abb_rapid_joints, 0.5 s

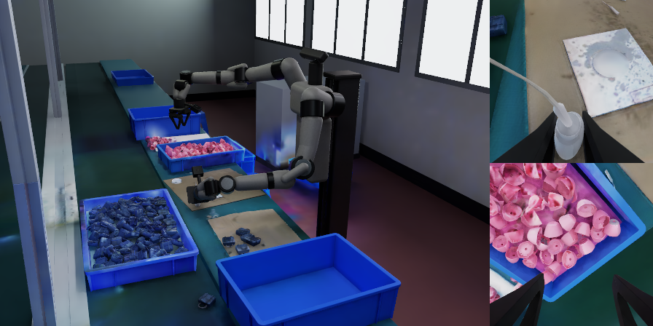R joints -58 51 -28 -43 -27 -75 -85, 465 -452 218, 0 0 -100, 65 76 0, 60. L joints -14 16 -16 -83 -11 3 -79, 505 11 39, -4 -84 -54, -100 5 0, 22. Camera 898 1707 817, -31 -89 -34, -94 33 0
T_ROB_R: MoveAbsJ [-58.4,51.4,-28.2,-43.1,-27.4,-74.6,-85.4], vmax, fine, tool0;
T_ROB_R: g_MoveTo 60.0;
T_ROB_L: MoveAbsJ [-13.9,16.5,-15.9,-83.1,-10.7,2.5,-78.9], vmax, fine, tool0;
T_ROB_L: g_MoveTo 21.7;

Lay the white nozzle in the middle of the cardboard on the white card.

T_ROB_R: g_MoveTo 60.7;
T_ROB_L: MoveAbsJ [-13.9,16.5,-15.9,-83.0,-10.9,2.5,-78.9], vmax, fine, tool0;
T_ROB_L: g_MoveTo 58.1;
